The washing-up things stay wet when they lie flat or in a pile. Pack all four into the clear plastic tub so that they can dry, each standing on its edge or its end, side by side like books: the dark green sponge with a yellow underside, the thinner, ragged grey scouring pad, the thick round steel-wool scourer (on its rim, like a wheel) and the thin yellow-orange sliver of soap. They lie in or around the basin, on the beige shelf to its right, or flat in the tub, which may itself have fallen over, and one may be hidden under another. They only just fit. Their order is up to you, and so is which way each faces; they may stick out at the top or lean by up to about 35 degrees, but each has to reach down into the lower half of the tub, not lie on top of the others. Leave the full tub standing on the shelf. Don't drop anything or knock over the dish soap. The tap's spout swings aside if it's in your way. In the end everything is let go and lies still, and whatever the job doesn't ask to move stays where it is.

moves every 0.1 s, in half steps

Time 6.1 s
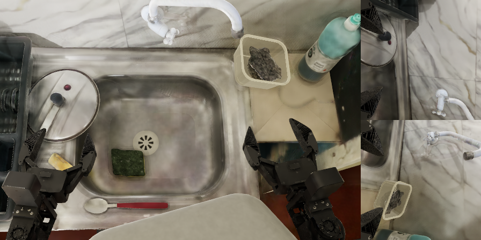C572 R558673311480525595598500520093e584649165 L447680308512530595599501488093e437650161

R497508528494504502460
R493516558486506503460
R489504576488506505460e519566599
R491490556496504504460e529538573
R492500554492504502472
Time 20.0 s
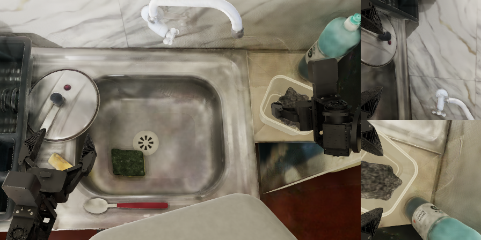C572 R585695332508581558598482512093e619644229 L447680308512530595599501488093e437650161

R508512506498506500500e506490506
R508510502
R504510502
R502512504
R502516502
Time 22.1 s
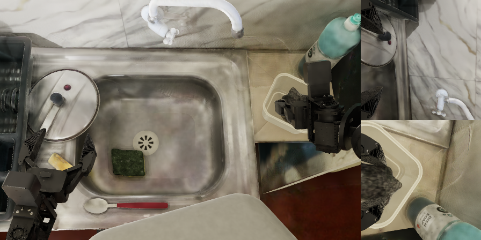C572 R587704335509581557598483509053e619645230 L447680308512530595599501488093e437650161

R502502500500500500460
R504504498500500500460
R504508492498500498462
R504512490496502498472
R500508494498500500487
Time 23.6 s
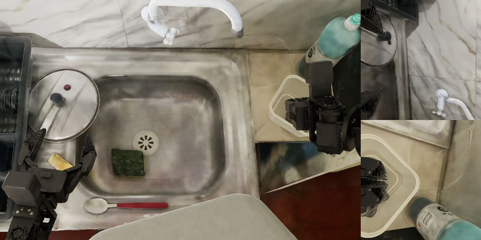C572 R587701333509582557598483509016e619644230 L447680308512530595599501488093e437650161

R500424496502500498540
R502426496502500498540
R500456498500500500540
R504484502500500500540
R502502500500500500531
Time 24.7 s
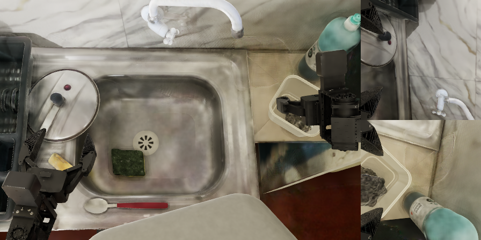C572 R587690332509581557598483509093e621641232 L447680308512530595599501488093e437650161

R484498501498486492460
R470496501497472484460
R466492498495466484464
R474490495495466486481e527446531
R488490491493466486495e535432526
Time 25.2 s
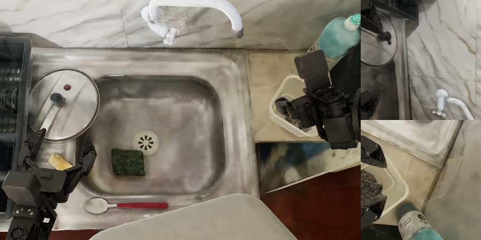C572 R581689331504583555590473533053e623635238 L447680308512530595599501488093e437650161

R501492482489464483500
R507490478487466487500
R511486478486466489500
R517488479487466487500e530426507
R515490477485466487500e528420507
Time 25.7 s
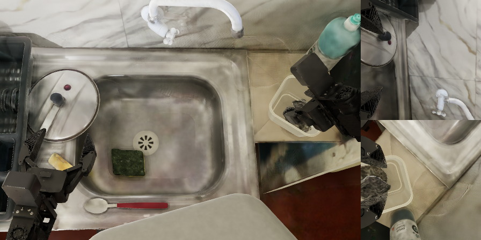C572 R583687326497590544572471563053e629620241 L447680308512530595599501488093e437650161

R521494475485468483500
R521494477485470481500
R523500477485476479500
R523502483487482481500
R517506485491486486500
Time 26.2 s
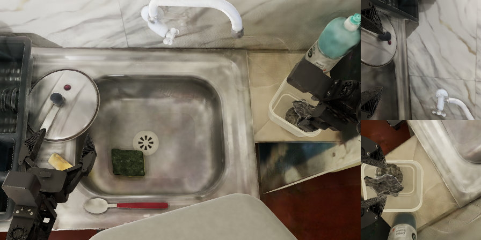C572 R588686321502594533552471580053e631610244 L447680308512530595599501488093e437650161

R517506489493488486500
R517506489493490488500
R514504491493492488500
R514504491495492488500
R512506493495492488500e495476516
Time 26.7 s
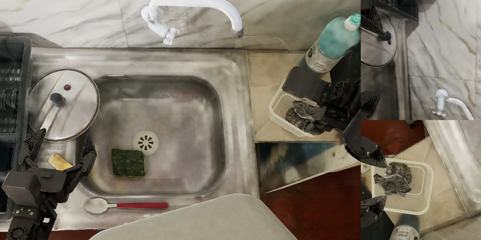C572 R592688318510595528542470586053e630607247 L447680308512530595599501488093e437650161

R508504492494496492500e497478512
R506498500
hold
hold
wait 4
R502506502
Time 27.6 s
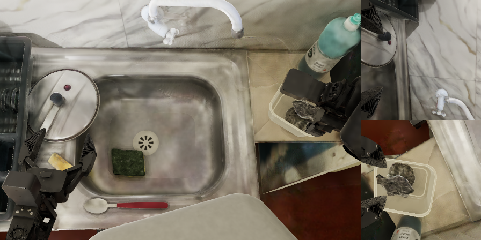C572 R593688318513596526540471587053e630605248 L447680308512530595599501488093e437650161

R506512504
R506514504
R506514502
R506514502500498500500
R506514502
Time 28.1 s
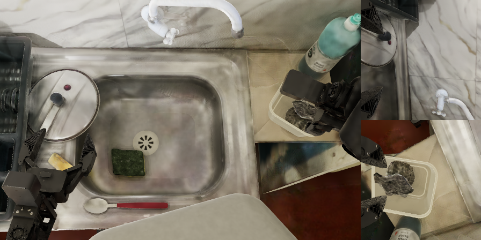C572 R594691319512596527539471587053e630605248 L447680308512530595599501488093e437650161

R506516502
R504514504
R502516504
R500516504e500494504
R502516504e500492504
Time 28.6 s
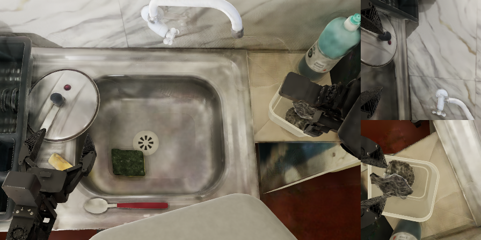C572 R594695320512596526539471587053e630605249 L447680308512530595599501488093e437650161

R504512506
R502512504
R500514504
R502516504
R502516504
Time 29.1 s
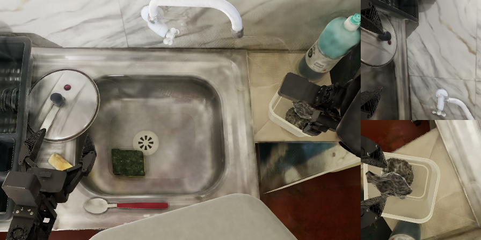C572 R595698321512596526539471587053e629606249 L447680308512530595599501488093e437650161

R502512502
R502504506
R504496510
R501492512
R501492514
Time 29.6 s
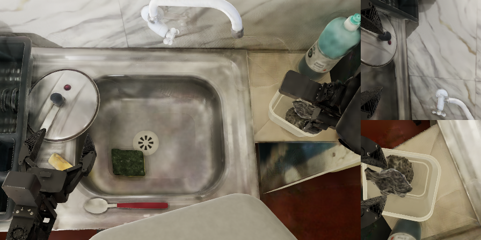C572 R596698323512596526539471587053e629606250 L447680308512530595599501488093e437650161

R503492514
R503492514e500484506
R503492514e498484506
R505490516
R504494510
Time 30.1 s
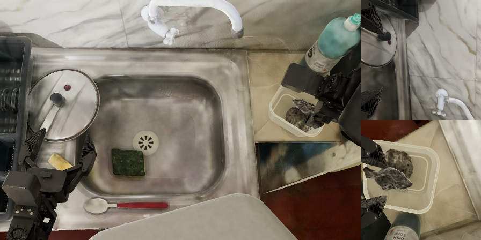C572 R597696326512596526539471587053e628603251 L447680308512530595599501488093e437650161

R502494510
R503494512
R503494516
R503494514
R503494514
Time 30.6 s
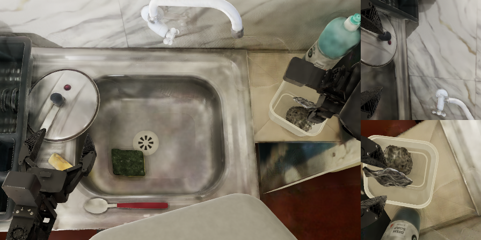C572 R598695329512596526539471587053e628603252 L447680308512530595599501488093e437650161

R505494516
R505494516
R503494512
R500496506
hold
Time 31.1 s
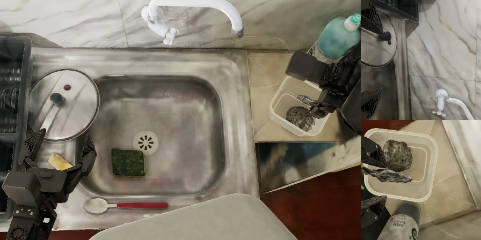C572 R599694331512596526539471587053e628602253 L447680308512530595599501488093e437650161

hold
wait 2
R500500502500500502460
R500500502500500502460
R502500500500500500460
R500500500500500500474
